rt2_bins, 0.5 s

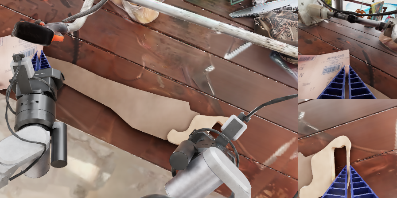R 328 -86 27, 47 -14 -87, -38 -92 -5, 8. L 405 397 68, 86 39 -34, 44 -90 9, 9. Camera 134 25 1115, 23 7 -97, 31 -95 0

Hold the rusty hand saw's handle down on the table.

0 127 130 125 120 130 129 255 131 121 123 127 127 134 255
